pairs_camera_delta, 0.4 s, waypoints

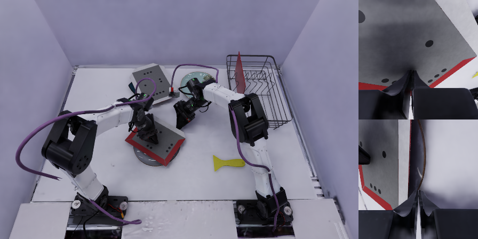R -5 32 956, -71 56 43, 34 -26 90, 0. L -101 89 898, 29 41 87, 93 -34 -15, 0. Camera 855, 1 -52 -85

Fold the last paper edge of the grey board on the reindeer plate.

R: position x=-7 y=-5 z=-33 rotation rx=-7.4 ry=-9.5 rz=+5.2 | L: position x=-20 y=+18 z=+13 rotation rx=-2.2 ry=-5.8 rz=+2.7
